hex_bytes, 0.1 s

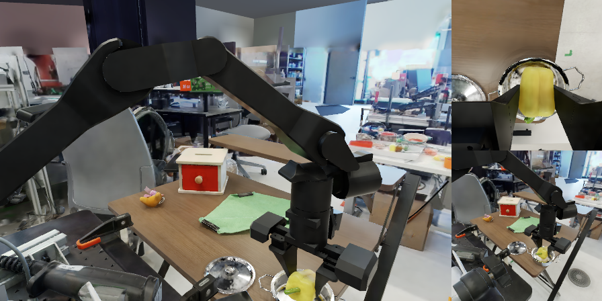R 129 327 355, 3 100 1, 73 -1 -68, 36. Camera 368, 0 28 96, 100 0 0

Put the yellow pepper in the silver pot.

7FD7FD818800800800B30
